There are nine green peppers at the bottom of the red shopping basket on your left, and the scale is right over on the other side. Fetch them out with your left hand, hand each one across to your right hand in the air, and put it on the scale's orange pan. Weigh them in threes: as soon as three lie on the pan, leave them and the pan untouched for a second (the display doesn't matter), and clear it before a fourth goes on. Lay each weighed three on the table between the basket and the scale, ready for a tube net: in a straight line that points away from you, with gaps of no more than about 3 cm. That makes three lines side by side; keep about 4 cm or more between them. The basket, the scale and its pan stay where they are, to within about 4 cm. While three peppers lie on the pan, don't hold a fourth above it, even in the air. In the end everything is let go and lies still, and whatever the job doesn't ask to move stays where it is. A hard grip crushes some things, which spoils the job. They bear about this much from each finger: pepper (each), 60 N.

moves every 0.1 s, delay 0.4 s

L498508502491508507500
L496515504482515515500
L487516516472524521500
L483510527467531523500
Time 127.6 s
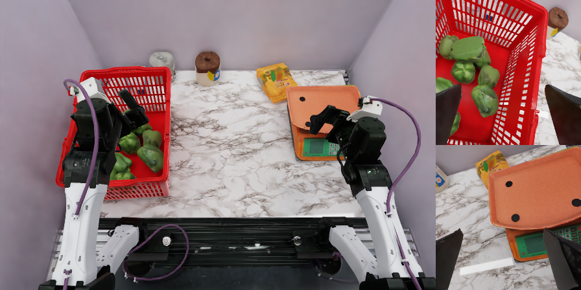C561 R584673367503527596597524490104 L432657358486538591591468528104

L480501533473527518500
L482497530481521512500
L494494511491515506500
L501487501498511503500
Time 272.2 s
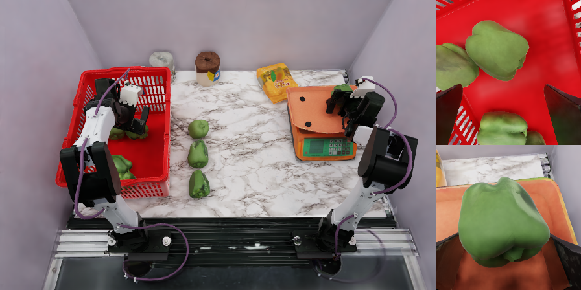C561 R618710416503529596600501497095 L417713385507584553598504479102

R503434489513500495500 L487511514520434492500
R502451498512499495500 L485526519518442494500
R502465504510499495500 L484542521511462498500
R503468505510499495500 L485549521506480501500
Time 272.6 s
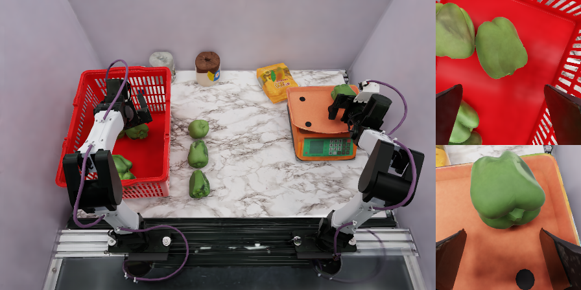C561 R616706405503538593600504495095 L418711386480581555589492544102

R504465507512499494500 L486541516504490504500
R504463508513499494500 L486530514504494505500
R504463508513500494500 L486518512504494505500
R503465508512500494500 L486514509503495505500
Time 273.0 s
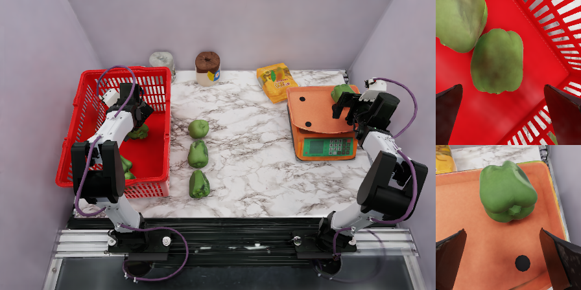C561 R616700401503537593600505495095 L417721390461578549559480578102

R503470507510500495500 L487511505502495504500
R503479506507500496500 L487510503502495504500
R502489505504500498500 L489506501501496504500
R502495503 L491503499501496504500
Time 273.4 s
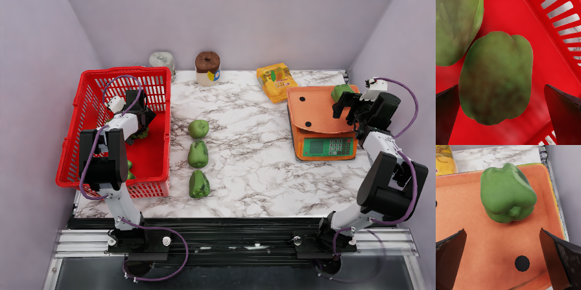C561 R616698402503535594600504495095 L416732394460578547557481580102

R501497502 L492501499501496504500
R501499502 L492500499501496504500
L492499499501496504500
L491499499501496504500
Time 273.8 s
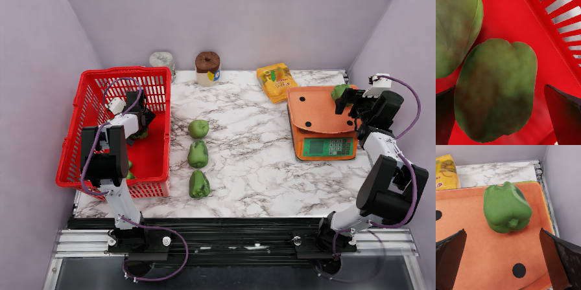C561 R617692403504528596600501496095 L415735395460578547556480580102

R500504500 L492500499501497504500
R500504499 L494500498501497503500
R500504499 L496501498500498502500
R500504500 L498500499
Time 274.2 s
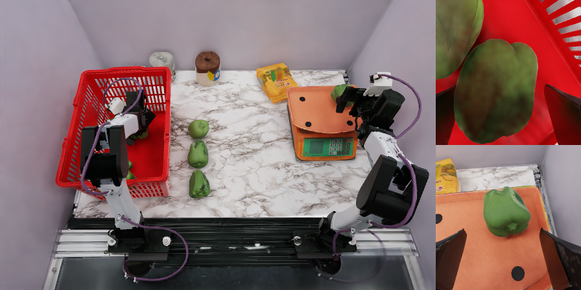C561 R617690403504526596600501496095 L415735395459578547556481581102

R500504500
R500504499
R500504499
R500504500
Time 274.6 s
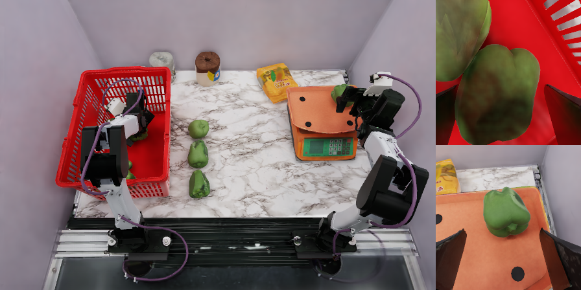C561 R617690403504526596600501496095 L413735395455576547554482582102

R500504500
R500504500
R500502499
hold
hold
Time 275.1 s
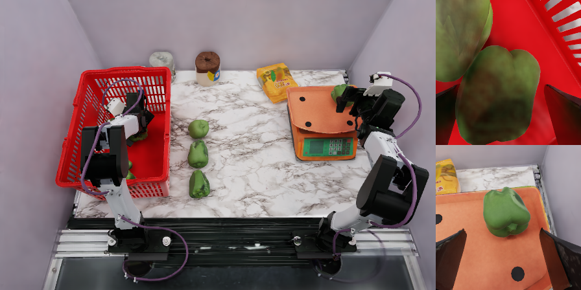C561 R617691403504526596600501496095 L413735395455576547554482582102

hold
hold
R493498496500497501500 L500499500500500500460
R486498493500494503500 L500499500500500500460
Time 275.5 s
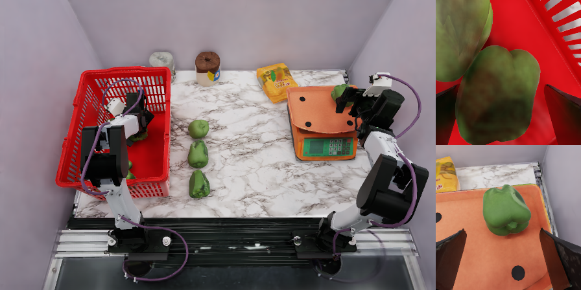C561 R617692403504527596600501496095 L413735395455576547554482582102

R477495486500490505500 L501499501500501500460
R470492480500487506500 L500499501500500500460
R462489472501484508509 L501493495498501500460
R456491467500483509509 L502487490496501500460
R452495465498481511507 L506466487496506501490
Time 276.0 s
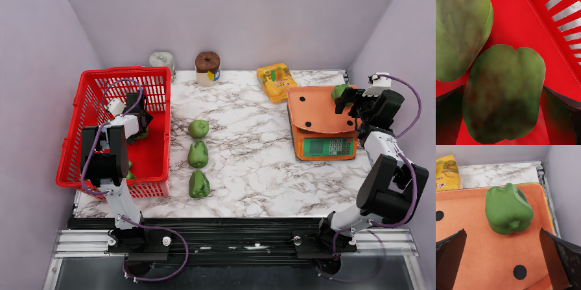C561 R616692403501528596600502498095 L413735394455576546554482582087

R451497464497481512500 L509446484497511501490
R451498464497481513500 L515421484504525505490
R451499463496481513500 L520401491512537508490
R451499462496481513500 L524395491517546512490
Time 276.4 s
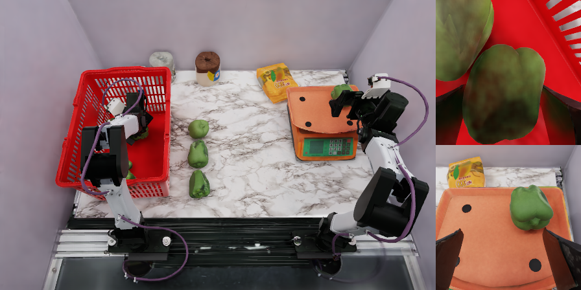C561 R607686397487525596599506512103 L413735394455577545554483582087

R452498463496481513500 L527406484516550515490
R451498462496480513500 L530421478514551519490
R450499463495480513500 L532428478514551521490
R449499463495480512500 L535430478518551523490
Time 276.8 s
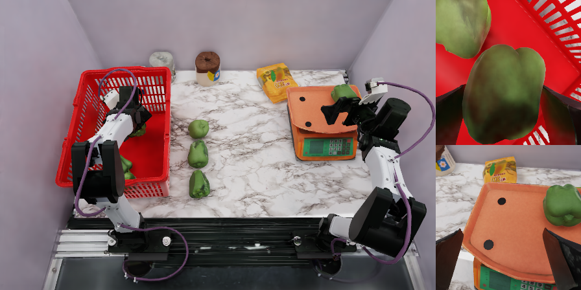C561 R596681388469521593595513529103 L416715389462574555569483570087

R449499462495480512500 L539428479521551524490
R450500462495480512500 L546429478525551525490
R452500463495480512500 L551431478527551525490
R453500465494480512500 L560437478529551525490
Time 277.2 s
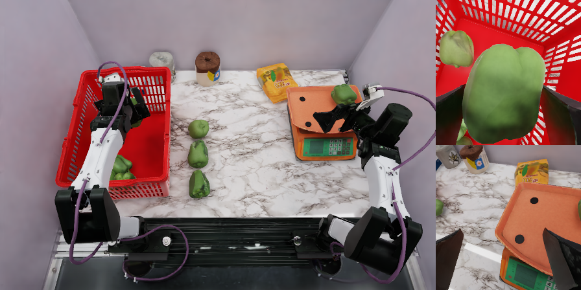C561 R584676379452517586587520544103 L423689383482559578594488531087

R453499466494481511500 L568442478530551525490
R453498467494481510500 L576452478531551525490
R454497467495481510500 L580459478532550524490
R455496469496481509500 L581470477534550525490
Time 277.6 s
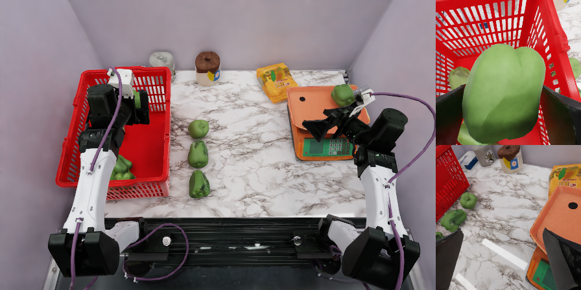C561 R571671369436511576576525560103 L433670376509541591599507487087

R456496471496481508500 L581477476535549526490
R456496473496482508500 L580483475537548525490
R456495475496482507500 L580485474539547524490
R456497477496484506500 L580489474541547521490
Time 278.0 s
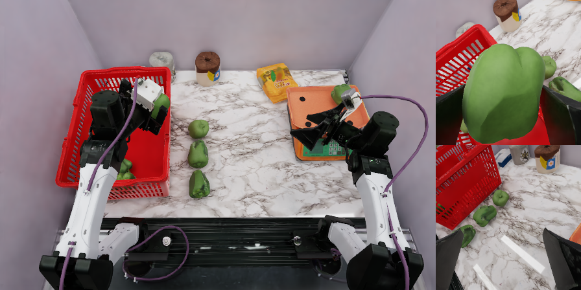C561 R558668360422507563561532572103 L453660370544528585579534449087

R456497480496485505500 L579494474542547518490
R460499487496489504500 L578501475541545514490
R465501494496493503500 L576505473540545511490
R473501500497497502500 L564505476532537506490
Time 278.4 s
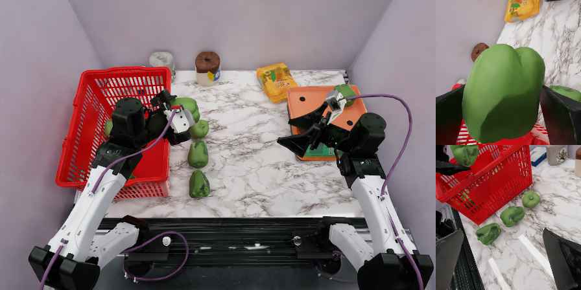C561 R544664352411502546543535583103 L477660363573525564538563432087

R479500503498499502500 L551503480525530502490
R488497504 L531495485518520498490
R494495505 L518488489514513496490
R497495504 L511484490511509495490
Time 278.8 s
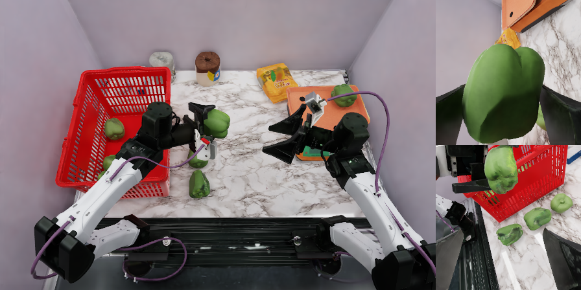C561 R531664346405500530528538588103 L499667357590527535497583444087

R498496503 L509484491509508495490
R498497503 L508486490508507495490
R498497502 L508487491507507495490
R498497502 L506488492506506496490
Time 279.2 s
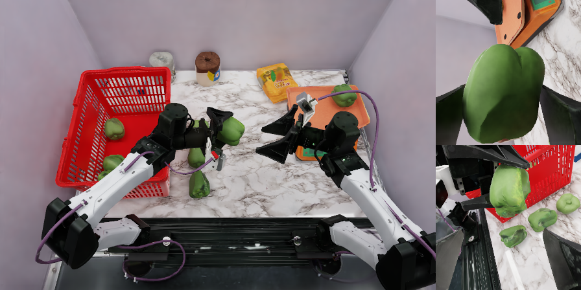C561 R527665346404500528526540588103 L507671355593528523485588454087

R499498502 L504490494505504497490
R499499501 L501492497503502498490
L500495498
L499497499
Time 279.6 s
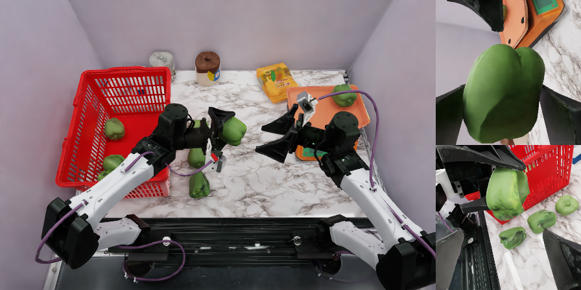C561 R527664346404500529527539588103 L509670354595525520485590459087

hold
hold
L499502501
L499502501
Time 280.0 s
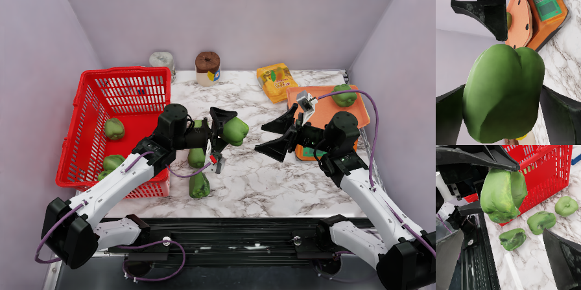C561 R527664347405499530528540587103 L510667353596522518486592462087

L499502501
L499502501
L499502501
L499502501
L499502501
L499502501
L499502501
L499502500
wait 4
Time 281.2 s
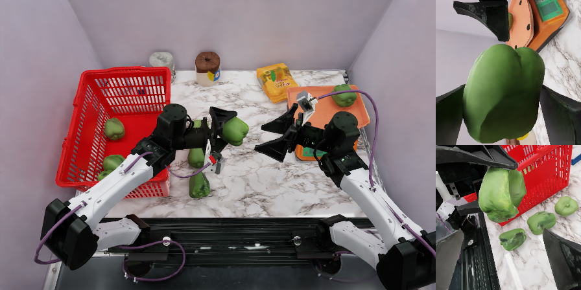C561 R527664347405499530528540587103 L510667352596522518486592463087

hold
R493494505504500502500
R486487510508501503500
R468489516507502503500
R456492521505503502500
R454494521504503502500
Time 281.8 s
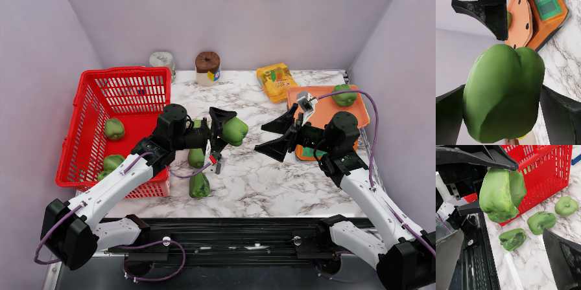C561 R527664347405499530527540588103 L510667352596522519486592462087

R459496520503504501500
R471498517504505502500
R476499513505505502500
R483506508505503501500
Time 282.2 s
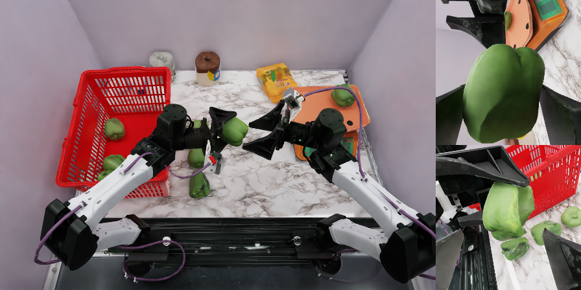C561 R515662348403497526523538590103 L510667352596522519486592462087

R486511505503502500500
R492508504503502500500
R496506504503502500500
R499505504503503500500
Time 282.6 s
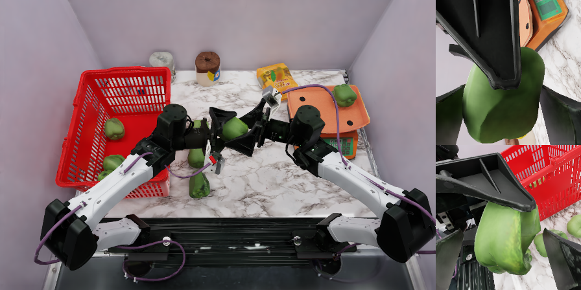C561 R505664350403497526523538589103 L510667352596522519486592462087

R500505504502502500500
R500506504
R501507504
R501508503
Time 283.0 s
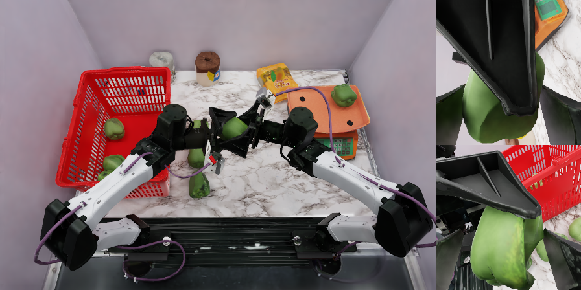C561 R502665350403497526523537590103 L510667352596522519486592462087

R501507502
R501504502
R501501502
hold
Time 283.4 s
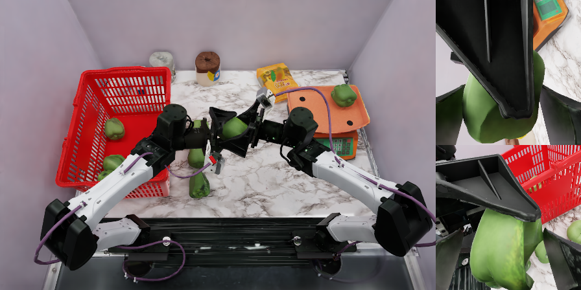C561 R502665351404496526523536590103 L510667352596522519486592462086

hold
hold
R501500500500500500460
R500500500500500500460
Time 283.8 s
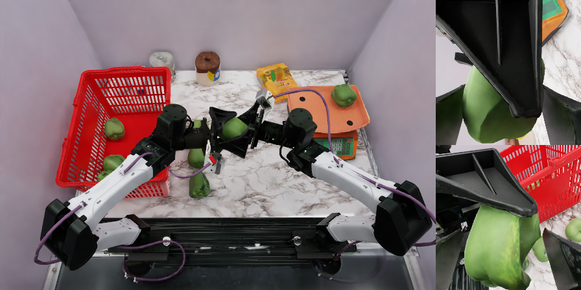C561 R502667351404496527524536590103 L510667352596522519486592462086

R500500499500500500460
R500499497500499500460
R500499497500499500460
R500499497500499500460
R500499498
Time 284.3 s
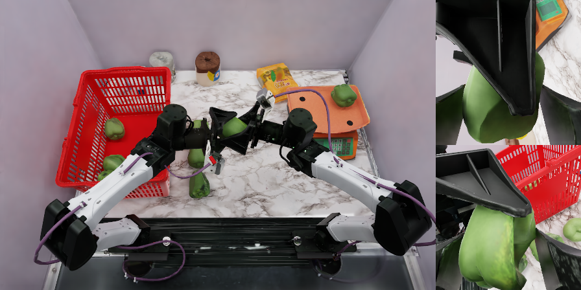C561 R502667352404497528525536590081 L510667352596522518486592462086

R500500498
R500499498
hold
L500500501500500500518
L500501501500500500518
L500501501500500500518
R500497499
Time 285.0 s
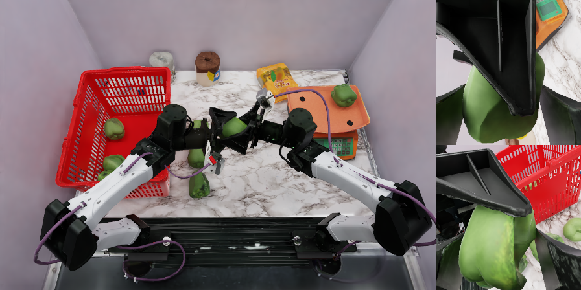C561 R502667352404497528525536590081 L510667352596522518486592462086

R500494500 L500503501
R500494500 L500503501
R500494500 L500503501
R500494500 L491507496497501503500
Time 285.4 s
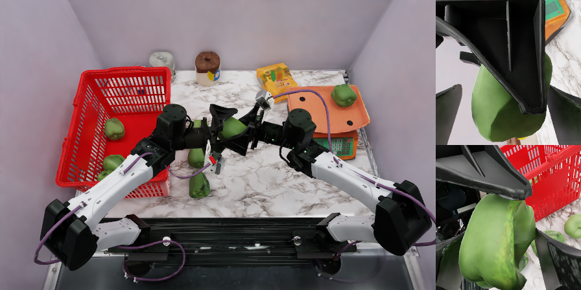C561 R502668352404498528525537589081 L510666352596521519487592463103

R500494500 L483510491494502505500
R507497498501499501490 L461510488490498509500
R515500497500498500490 L443507485486495512500
R534507506499503498490 L428495490482487518500
R551515516498508495490 L422484495479481523500
R563522533496516491490 L424477504478476527500
R567526544494521487490 L424485510476473531500
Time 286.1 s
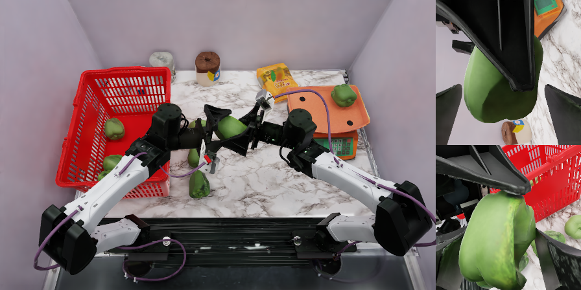C561 R502668351404498527524536590081 L503668353594526521484590459103

R566528553493525485490 L424507518476473531500
R566528558492527484490 L421522521478474530500
R565520562495528484490 L418537519481476527500
R567517566497529484490 L419540519485479524500
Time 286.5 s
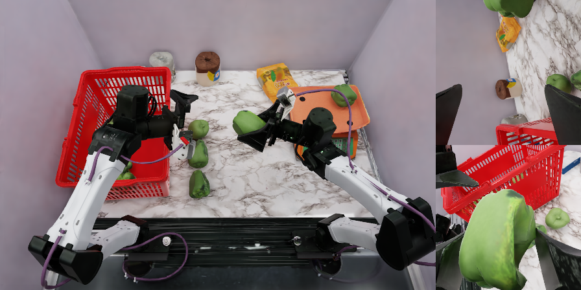C561 R518668358407499538535534587081 L480655357582542538482583447103

R569520566497530484490 L422545518489482522500
R571521565497531484490 L424546519491484520500
R573521565498531484490 L425551518491485520500
R574520565499532484490 L426556520490485519500
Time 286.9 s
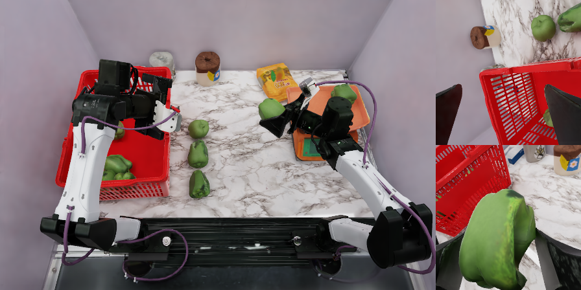C561 R538673374421513561561531573081 L457657367555567549481567428103

R573522565500533484490 L425558523491485520500
R571523563500533485490 L424556524492485520500
R559531557502528487490 L424555525493485522500
R549535551504523490490 L425553526494485524500
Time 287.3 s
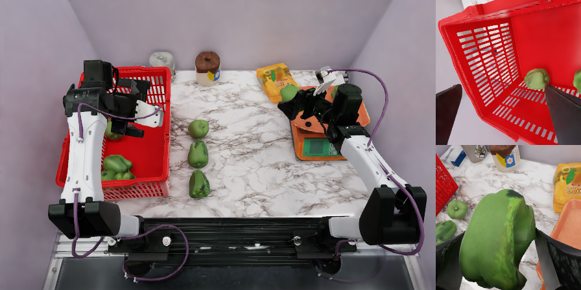C561 R558679393445524580583522551081 L433671373532580550486557419103

R532536536505515493490 L433557524495486524500
R519535524505508496490 L439560522495487523500
R512528513504504498490 L458557515494491516500
R508526507503503498490 L474550510494495510500
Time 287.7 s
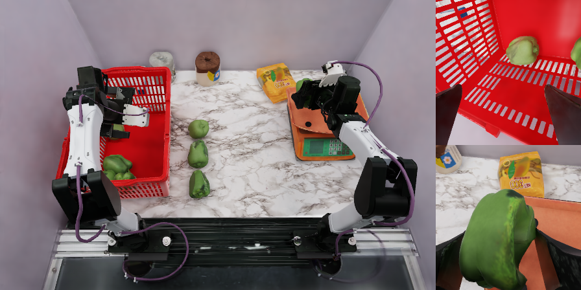C561 R575691409472534590596512526081 L410688379508589545491546412103

R508522505501503499490 L486530505496498506500
R508520503501503499490 L492515501498499504500
R508514503 L495505500
R507510503 L497504498
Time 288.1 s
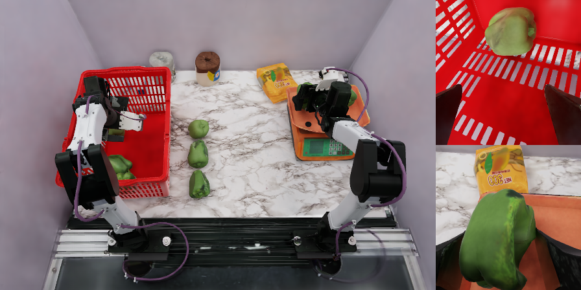C561 R579703415479534592598509519081 L395708384488592538494537407103

R508509503 L498505496497500501500
R507509502 L499506495496500500500
R507510502 L499506495496500500500
R508509502 L500506495497500500500
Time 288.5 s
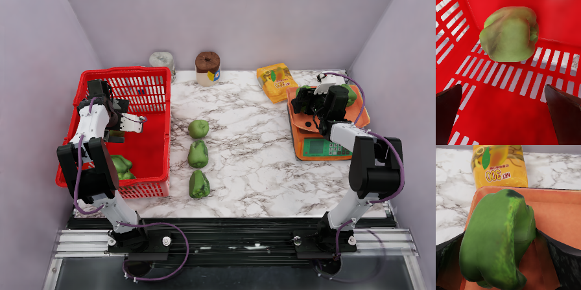C561 R579707415479534592598508519081 L393712386484591538494537407103

R507509501 L500505495
R506510500498502499490 L500503496
R505510498497501499490 L500502497
R503510498496501499490 L500501498
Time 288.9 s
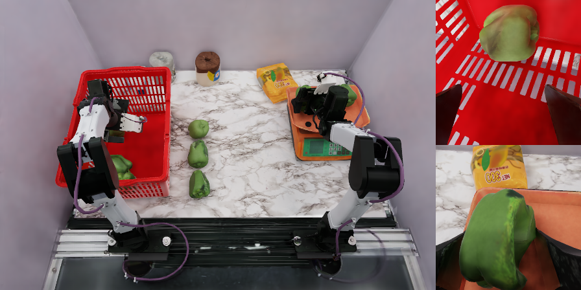C561 R579707415480532592598508519081 L392712386484591537494537407103

R503510497496501499490
R502509497496501499490
R503509497496501499490
R502509497496501499490
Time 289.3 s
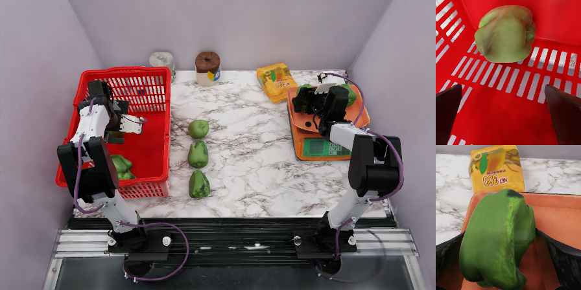C561 R580706416480531593598507518081 L392713385483592536494535407103

R502509497496501499490
R502508497496501499490
R502508497497501500490
R502508497497501500490
R502508497497501500490
R502508497497501500490
R502508497497501500514 L498508508502500502500
R502507497497501500512 L496516517504501504500
R502507497497501500521 L495532522504501504500
R497498500501499501511 L494541526504500503500
R495492493499498502508 L496538524504501502500
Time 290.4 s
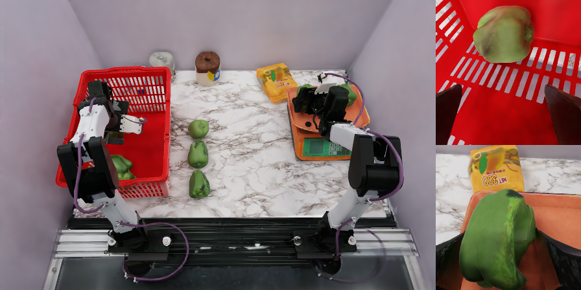C561 R580706416481531593598507518081 L392713385484592535494535406103

R495489485497497503500 L498531523504501502500
R498473472496497503500 L499519520505501502500
R501456461497497503500 L501516516503501501500
R501440465503497503500 L501512512
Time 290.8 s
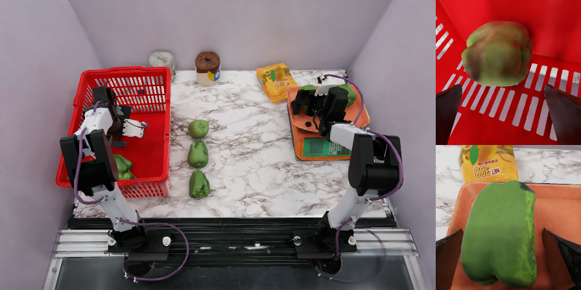C561 R583710415484535592599505515101 L391725387483593533494533406103

R499427476510497503500 L501510510501500501500
R493442489511495503500 L501505509
R490461497509494503500 L501501508
R488472503508494503500 L500498507
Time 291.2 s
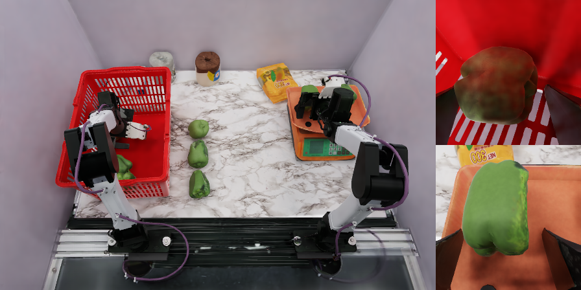C561 R586707407486543589599506512101 L390734391483592534493534406103

R488472506509494502500 L500498507
R489470508510495502500 L501498507
R489469508511495502500 L501498507
R491469508511495502500 L500498506
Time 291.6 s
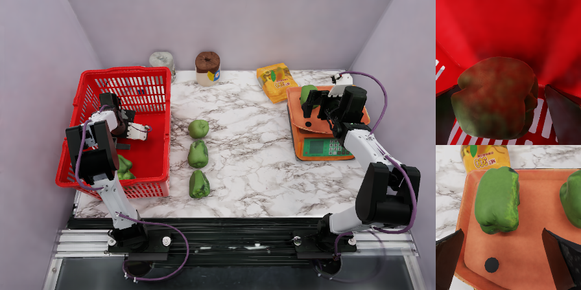C561 R587698401487542590599506511101 L390736392483593534493533406103

R494470508510497501500 L499497506
R496473507509498501500 L499497506
R498481505506499500500 L499497506
R499493502 L499497505
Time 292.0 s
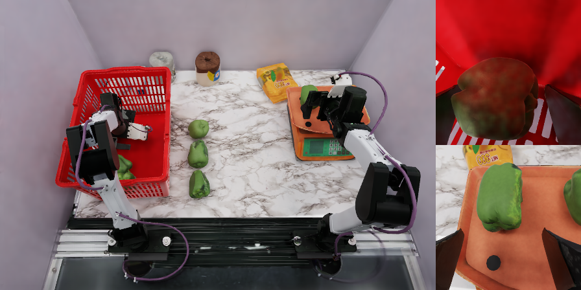C561 R586698401485542590599507513101 L391736392482593533493533406103

R500502500 L500498504
R500506500 L500498503
R500506500 L500498503
R500506500 L500498503
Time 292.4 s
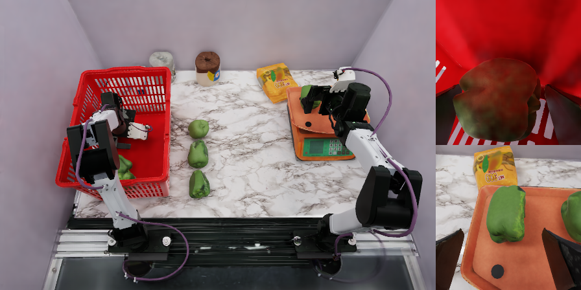C561 R585690403482533593598507517101 L390736392482592533493533406103

R500505499 L500498503
R500505500 L500498502
R500505500
R500505500
R500505500 L500499498
R500505499 L500499497
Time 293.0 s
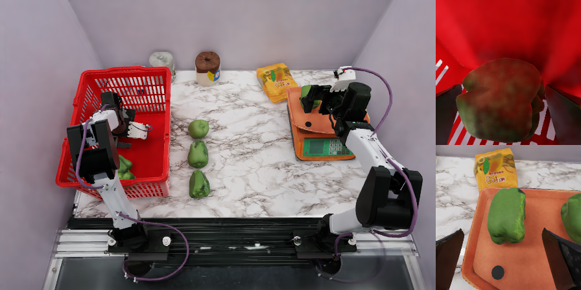C561 R585689403482533593598507517101 L390736393482592535493534406103

R500504499 L500499498
R500503499 L500499498
L500499498
L500500497
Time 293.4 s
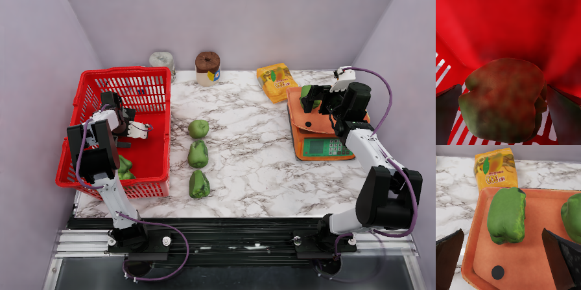C561 R585689403482533593598507517101 L390736394482592536493535407103

L500500497
L500500497
L500500498
hold
